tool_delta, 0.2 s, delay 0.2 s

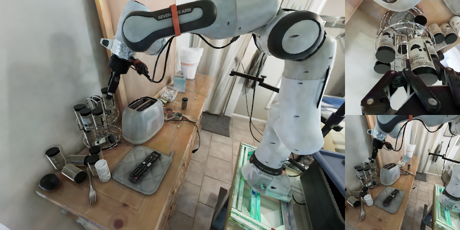R -252 271 539, -40 91 -14, 32 0 -95, 44. Camera 551, 3 55 83, 100 -6 0

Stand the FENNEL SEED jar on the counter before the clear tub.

R500501492501501502460
